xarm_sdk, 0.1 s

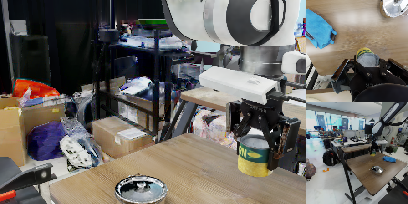R 690 -11 86, 0 0 -100, 1 100 0, 64. Camera 201 -359 378, 56 77 -30, 81 -58 0
arm.set_servo_cartesian([689.9, -11.2, 86.2, 180.0, -0.1, 179.4])
arm.set_gripper_position(645)

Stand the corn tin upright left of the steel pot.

arm.set_servo_cartesian([688.1, -10.3, 88.9, 179.8, -0.4, 179.0])
arm.set_gripper_position(245)
